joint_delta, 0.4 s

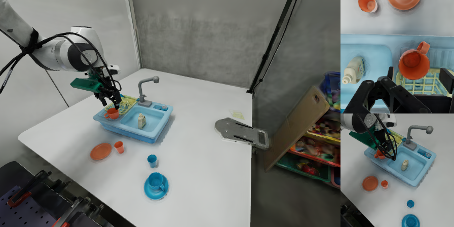R joints 10 28 2 -120 -3 147 11, 569 119 171, 0 0 -100, -7 100 0, 77. Camera 212 -390 564, 70 34 -63, 43 -90 0

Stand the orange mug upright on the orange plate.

R501548499522498524500499
